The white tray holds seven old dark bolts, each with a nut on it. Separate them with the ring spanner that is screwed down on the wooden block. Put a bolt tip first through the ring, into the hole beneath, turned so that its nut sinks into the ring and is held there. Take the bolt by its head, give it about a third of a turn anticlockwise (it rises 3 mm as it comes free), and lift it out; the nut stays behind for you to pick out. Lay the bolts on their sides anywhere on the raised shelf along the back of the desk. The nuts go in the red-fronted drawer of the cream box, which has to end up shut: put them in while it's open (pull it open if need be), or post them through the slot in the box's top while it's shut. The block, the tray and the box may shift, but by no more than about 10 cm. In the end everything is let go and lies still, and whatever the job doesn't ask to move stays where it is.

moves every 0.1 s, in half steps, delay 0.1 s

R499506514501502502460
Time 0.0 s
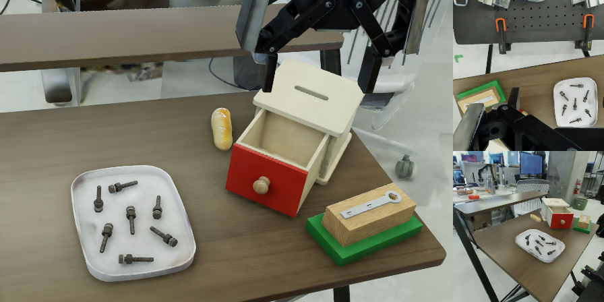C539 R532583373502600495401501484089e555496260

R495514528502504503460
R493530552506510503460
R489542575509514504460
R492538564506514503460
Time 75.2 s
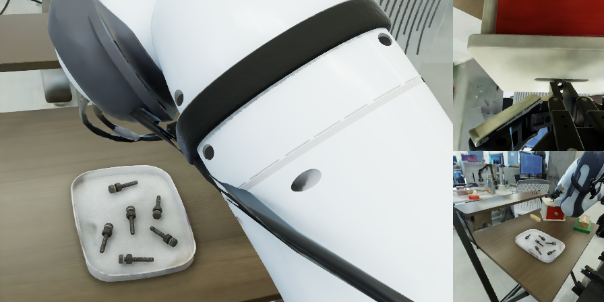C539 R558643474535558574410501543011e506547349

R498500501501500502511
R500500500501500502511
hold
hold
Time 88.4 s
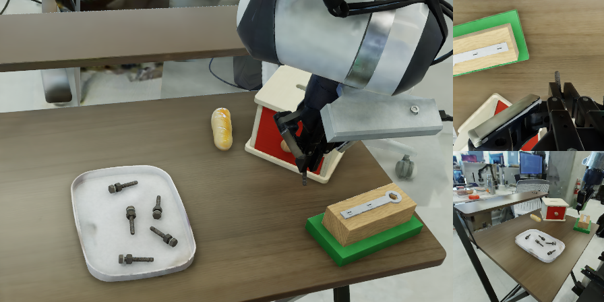C539 R549640419494599515405499470013e544501322

R578480536536480512490
R581480537535482510490
R585482541535482510490
R587484545536480512490
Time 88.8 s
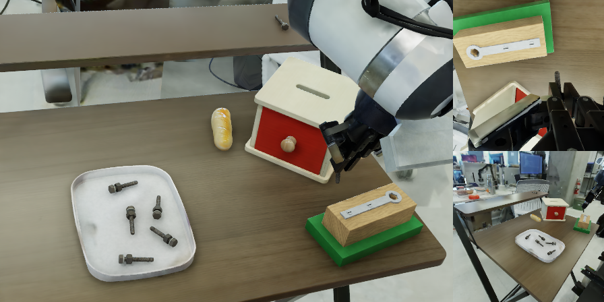C539 R561640420486594530407498463013e550501321

R589486551537480513490
R589490560536480514490
R567494561530482513490
R560506565528484514490
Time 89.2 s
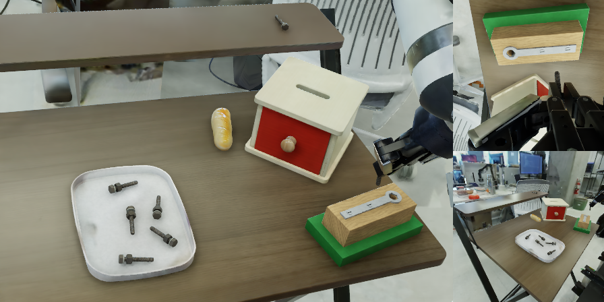C539 R576639420479588543410500457013e557501321

R548514565526484513490
R543516563523486512490
R534524561519488510490
R524526558517490509490
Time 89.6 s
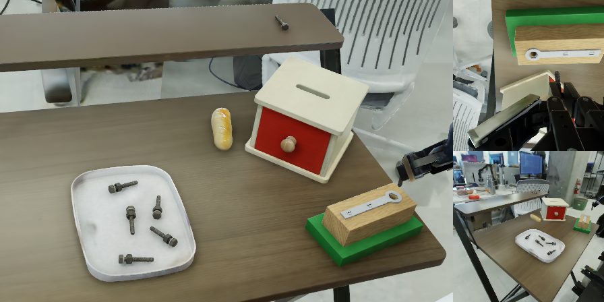C539 R584641422472582550412500452013e562504324

R514526554514492508490
R509522552514492508490
R508512551513494507490
R507510549512494505490
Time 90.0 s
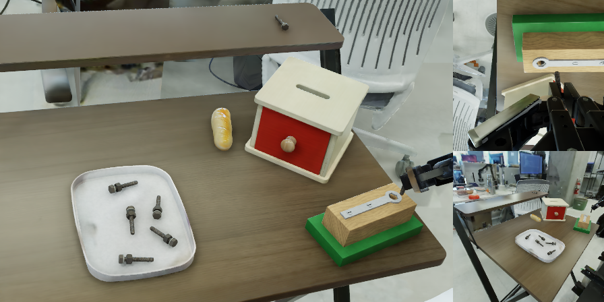C539 R586646423469580552413499450013e565507328

R507508549510496506490
R504510548509496504490
R503512546509496504490
R503508546509496504490
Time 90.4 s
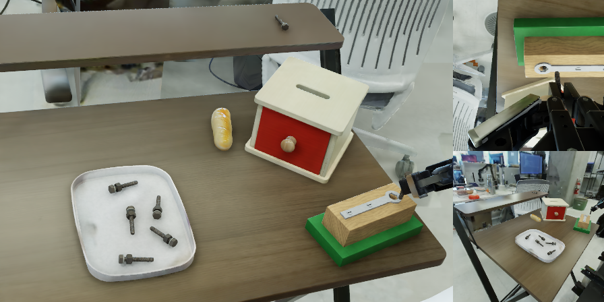C539 R586648423469580552414499450013e566508330

R503502546509496504490
R503498546509496504490
R503494546509496504490
R503492546510496506490
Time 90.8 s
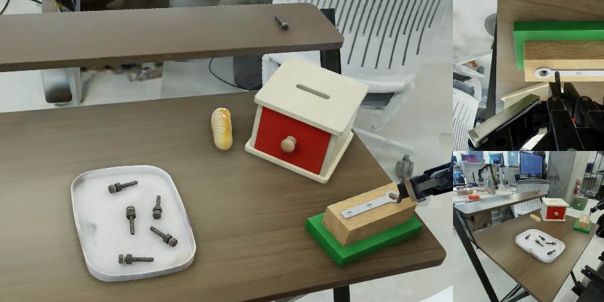C539 R586650423469580552414499449013e567509331

R502492545510496506490
R506494540509498504490
R507498528505498502490
R504500516
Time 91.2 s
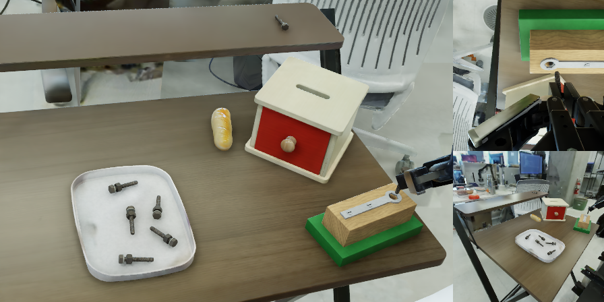C539 R586649428467577554414500448013e568510332

R499500507
hold
R496498497
R497496495
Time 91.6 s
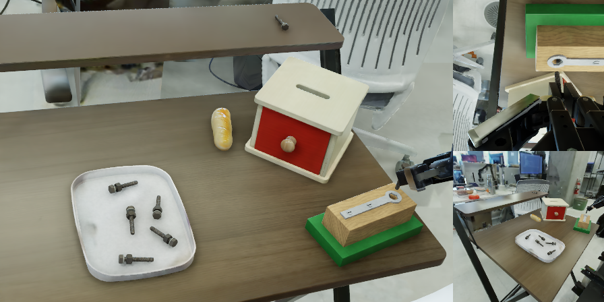C539 R587650430466577555415500448013e569511333

R500496496
R500496496
R500496496
R500496496
R500496496
R500496496
R500500496
R500504496
R502508495
R502512495
R502516495
R502520495
R503522496
R503526496
R503522498
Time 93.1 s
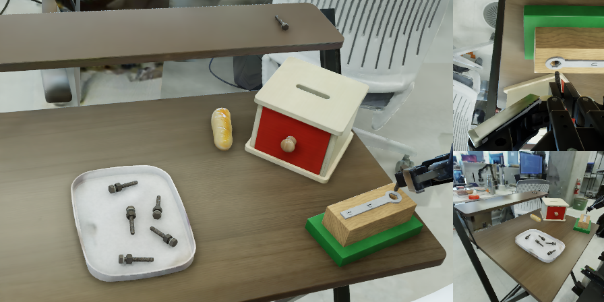C539 R586650429466577554415500447013e569512333

R504518500
R505514502
R506512503
R506512503
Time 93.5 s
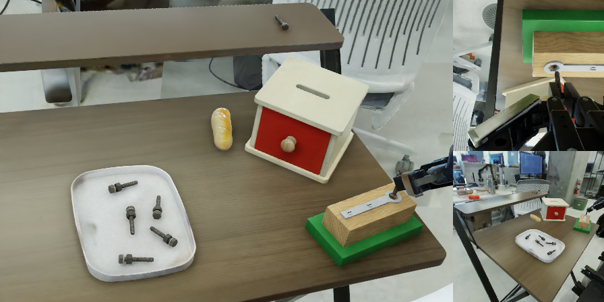C539 R586651429466577554415500447013e569512334

R505512504
R505510504
R505506504
R503502505
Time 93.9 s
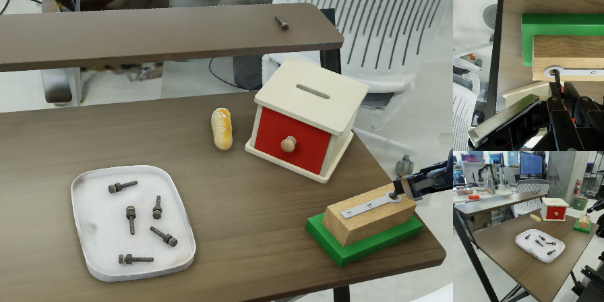C539 R586653428466577554415500448013e569513334

R503500505
hold
hold
hold
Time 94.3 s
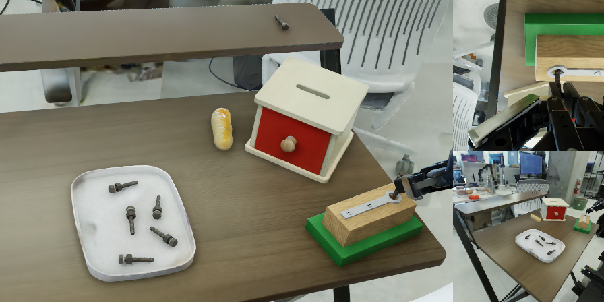C539 R587653429466577555415500448013e569513335

R499502498
R499506498
R499508498
R499510498
R500512500
R500512500
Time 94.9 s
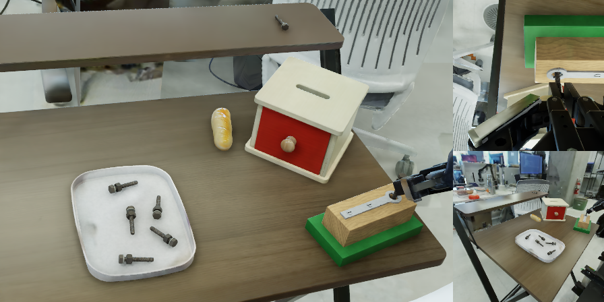C539 R587654429466577554415500448013e570514335

R501508502
R501506502
hold
hold
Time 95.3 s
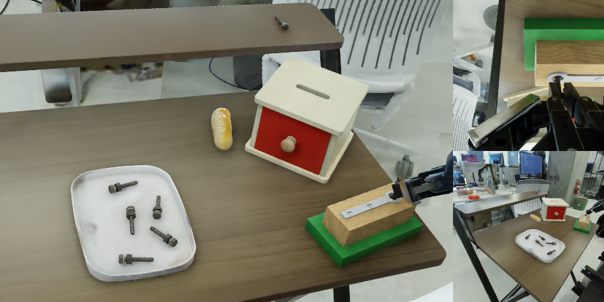C539 R587655429466577554415500448013e570514336

hold
R500504500
R500508500
R500510500
R500512500
R500510500500502500527
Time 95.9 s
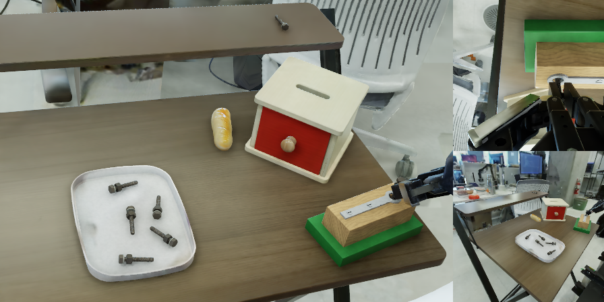C539 R587656429466577555415500448013e570515337

R500506500500502500527
R500502500500500500527
R500500500500500500518
R500490500496502497509
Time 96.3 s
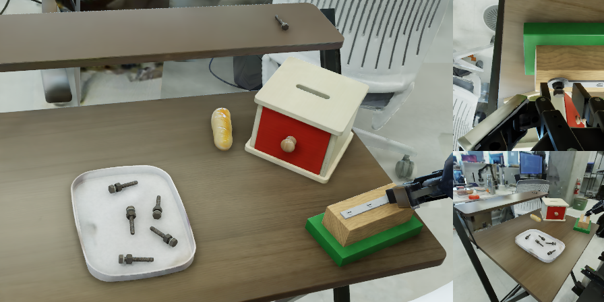C539 R587657429467577555414500448041e570515337

R500482500494506497500
R498476501486512492500
R493470499477518488500
R487472501468524484500
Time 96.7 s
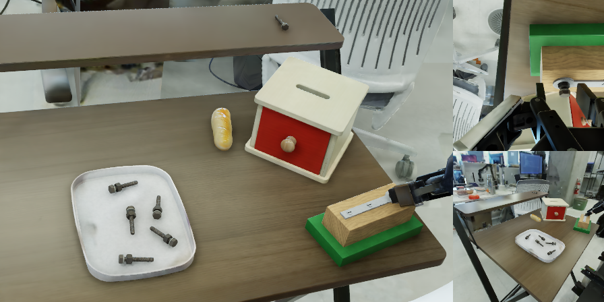C539 R589657429470579554413500452041e569515337

R482476501462528482500
R481482499459532484500
R487486493457534485500
R493490488457536485500
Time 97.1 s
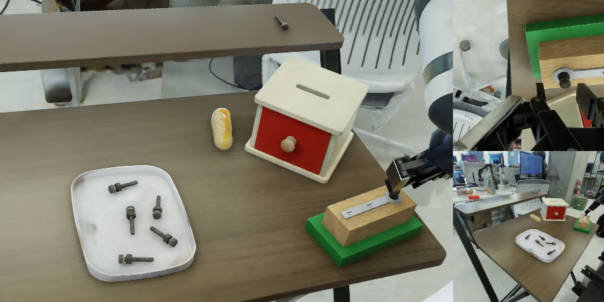C539 R587654431483589541407499463041e562514338

R498492485455538486500
R497496483454538487500
R494500485453538490500
R497506490452538493500
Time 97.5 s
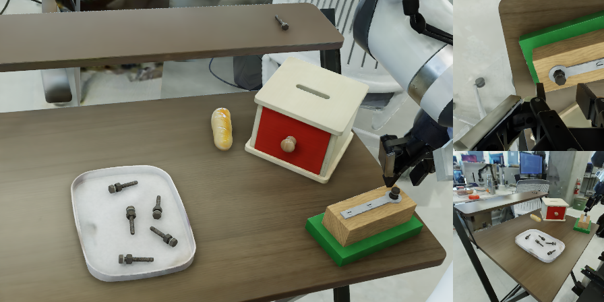C539 R586653431494597523402499479041e552514340

R503512496452538493500
R508520498466528492500
R512524500477518492500
R510524497487510493500
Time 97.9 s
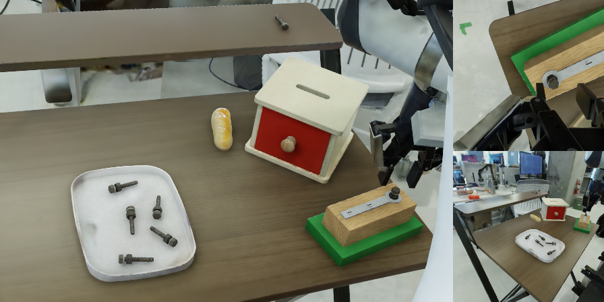C539 R585654431497600505400498494041e545517343

R508520493490506494500
R503514494493504495500
R501506493494544497500
R501502493495584498500
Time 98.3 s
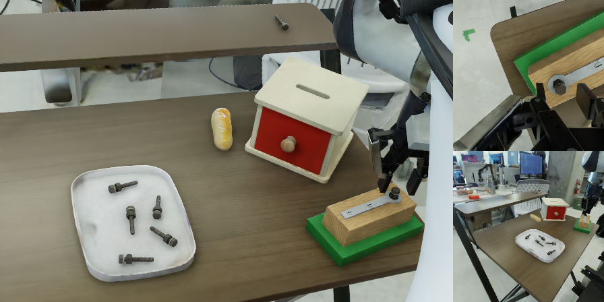C539 R586657431499600502400499499041e544520346

R499498494495614498500
R494498497496626500500
R492498498496632500500
R492500498496634500500
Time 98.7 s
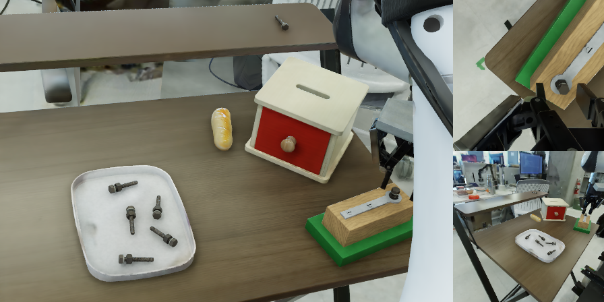C539 R587657430499600502418498557041e540522347

R493502495495596498500
R494502494495558498500
R494500494496528500500
R494498494496516500500
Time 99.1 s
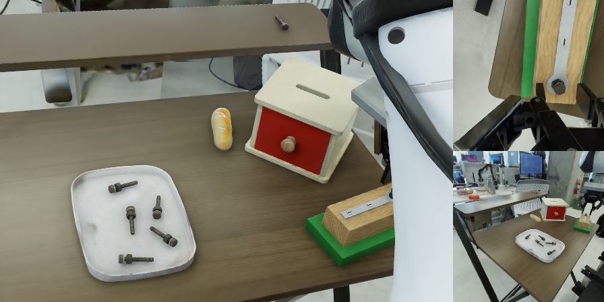C539 R587658431500600502444499583041e537523348

R496496493496510500500
R494496494496508500500
R494498497
R494500497
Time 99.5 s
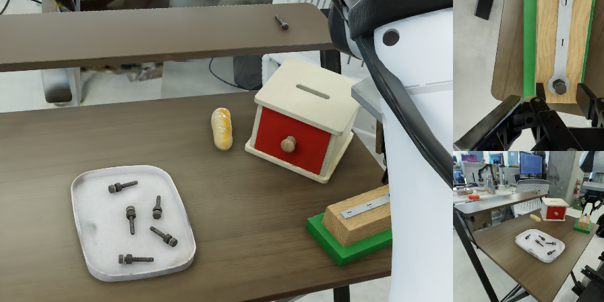C539 R587657430500600501448499585041e536524348

hold
hold
hold
hold
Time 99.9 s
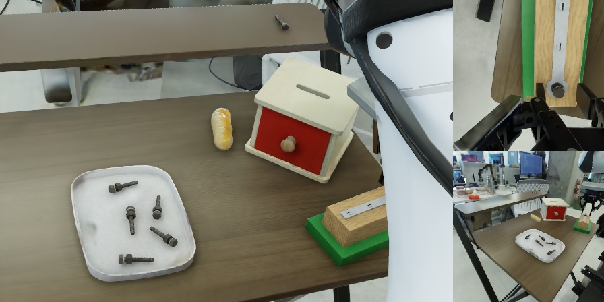C539 R586657430500600500449500586041e535524348

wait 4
R500500500500498500490
R500500500500498500490
R500500500500498500482
R499500498500498500490
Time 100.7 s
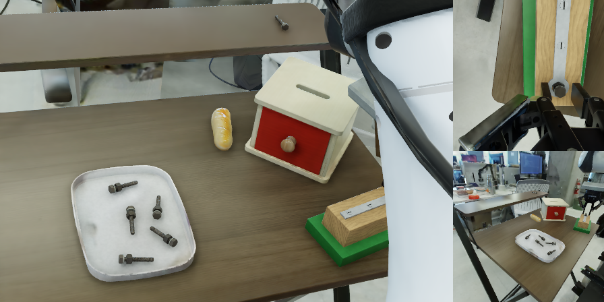C539 R586657430500600500449500586029e535524348

R499500498500498500473
R499500498500498500480
R499500498500498500482
R499500498500498500488
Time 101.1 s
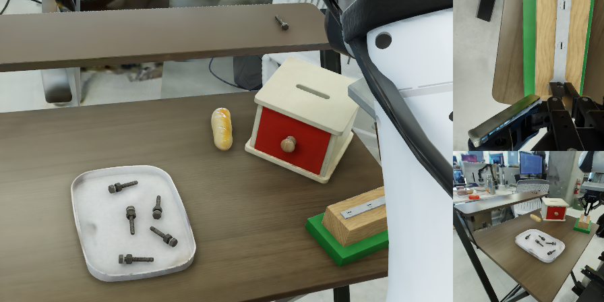C539 R586657430500600500449500586013e535524348

R499500498500498500488
R500500500500500500488
R500500500500484500490
R500500500500468500490
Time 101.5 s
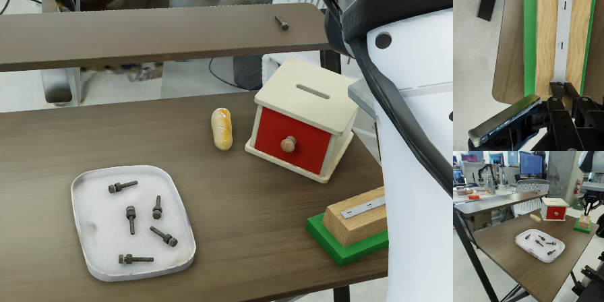C539 R586657430501600500447501585013e535524348

R500500500501448502490
R500500500501436502490
R499500498502416503490
R499500498502400503490
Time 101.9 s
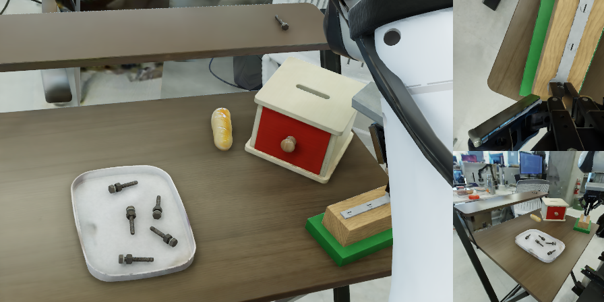C539 R586657430501600498426502568013e537523348

R499498498502378503490
R501498497502362503490
R501498497504352503490
R501498497504348503490
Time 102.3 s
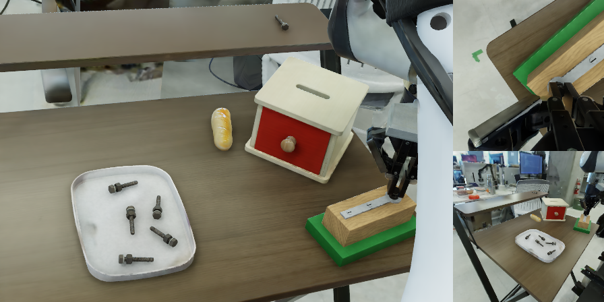C539 R586657430501600498401501510013e543521347

R501498497505348504490
R501500497505346504490
R501500497504346503490
R501502497505346502490
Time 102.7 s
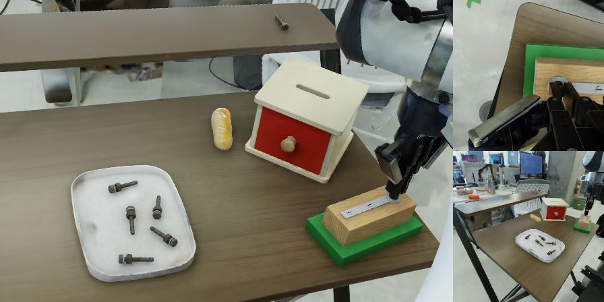C539 R586657430500600497431498428013e551519345

R501500497505392502490
R501500497505440502490
R501500497505474502490
R501500497504490500490
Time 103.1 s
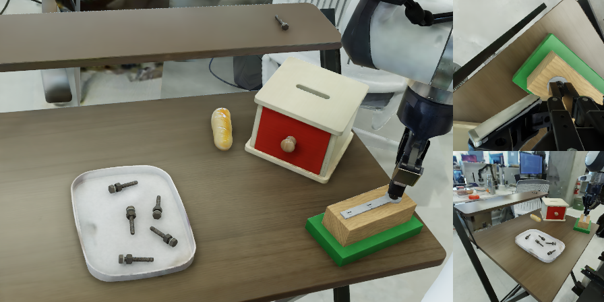C539 R586657430500600497470498405013e555519344

R501500497504496500490
hold
hold
hold
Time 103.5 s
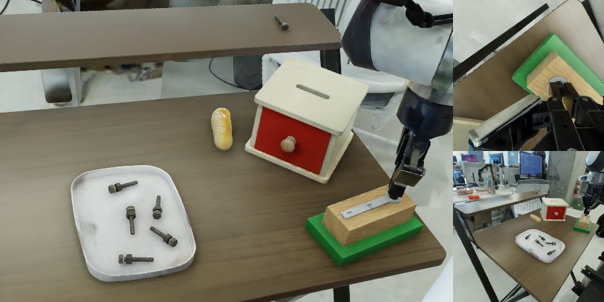C539 R586657430500600498472499404013e556518344

hold
hold
hold
hold
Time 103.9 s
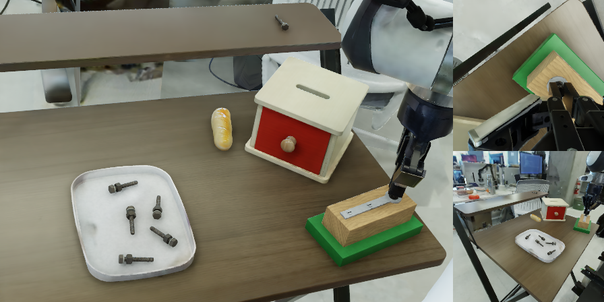C539 R586657430500600500472500404013e556518343

hold
R501494497
R501490497
R501482497
R501476497
R501470497
R499466498
R500462496
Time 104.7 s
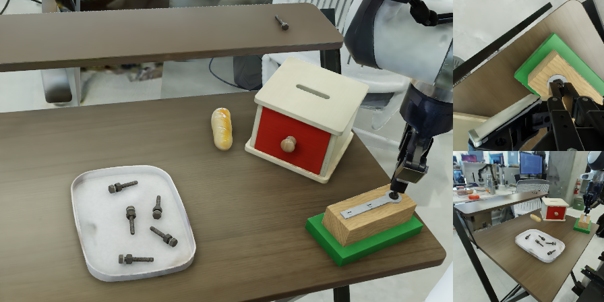C539 R586654430500600501472501404013e556516342

R500458496
R500454496
R500450496
R500446496
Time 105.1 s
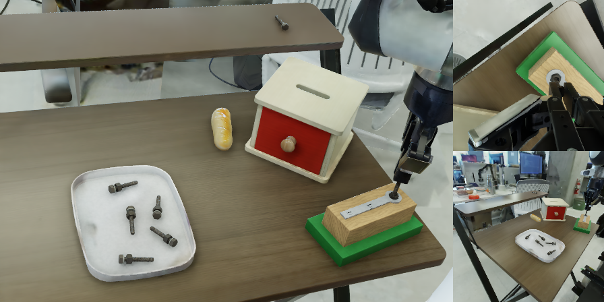C539 R586650430500600501473501404013e556514340

R502444495
R501434493
R500426491496504500490
R476416507499514507490
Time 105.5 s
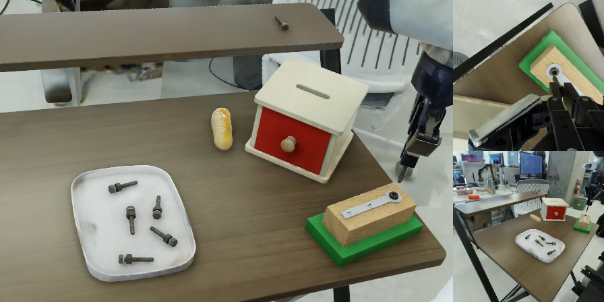C539 R586642431500600502473502404013e556511336

R454408519501522513490
R431422532502528520490
R413436545504530523490
R406452553504530523490
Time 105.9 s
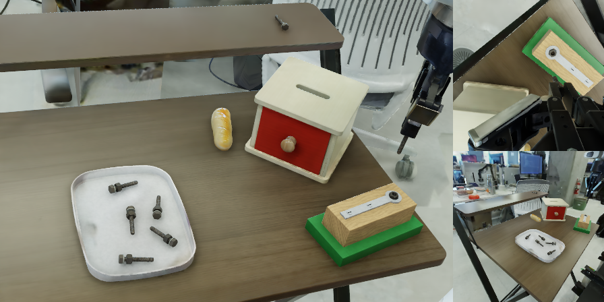C539 R582630433495600505465502407013e556507331

R429472540501524518490
R428480543501524518490
R424482548505528520490
R419480552506530522490
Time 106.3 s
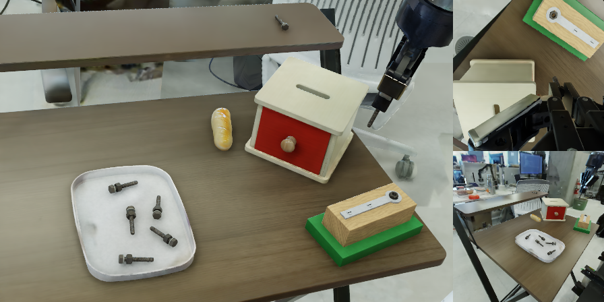C539 R571625438487599509454502411013e554506329

R413480561510532522490
R409482567512534521490
R416486563512530521490
R414488563514532520490
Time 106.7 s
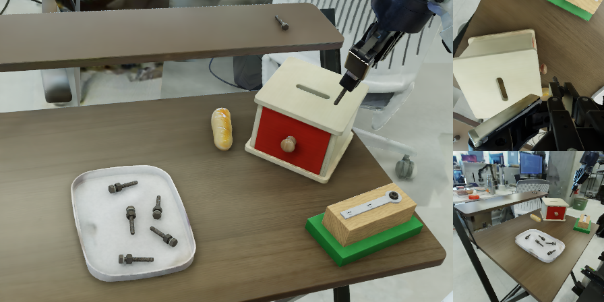C539 R558622446478596518440501420013e553506330

R415492564515534519490
R423498559513532518490
R420502557514532517490
R416504559515534519490
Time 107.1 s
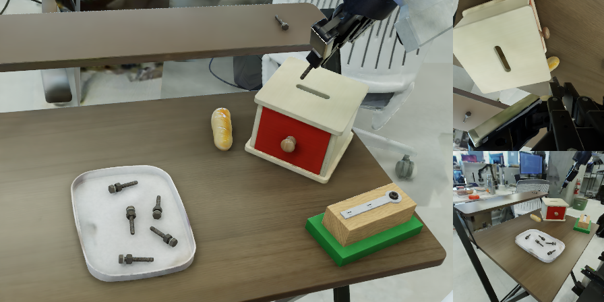C539 R548619452474592528430501428013e551506330

R425506554514530517490
R420508554516532516490
R418508558516534516490
R426510551515530514490
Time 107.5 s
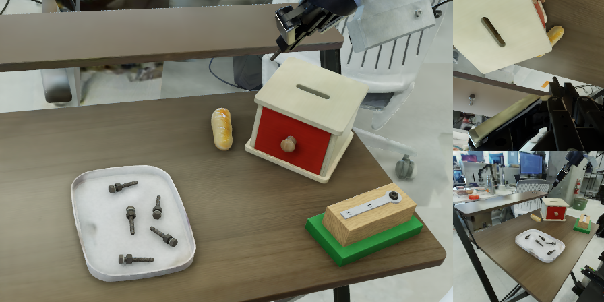C539 R537618460472586542419502441013e548508332

R419510552515532514490
R417512556518534515490
R423512555517530513490
R419514560517530513490
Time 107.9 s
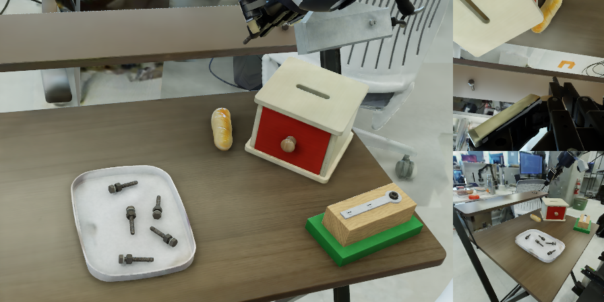C539 R528618465474581552412502452013e545509334

R417514568520532514490
R423516567519528513490
R418520570519528513490
R418524574520528512490
